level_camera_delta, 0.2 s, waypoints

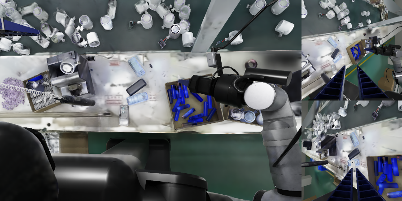R 72 646 137, -67 65 37, 72 68 11, 9. L -330 423 224, 74 65 18, 68 -71 -19, 27. Camera 855, -6 99 10, 100 6 0

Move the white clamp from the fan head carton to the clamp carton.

R303427580504490514491 L500500500501500499499
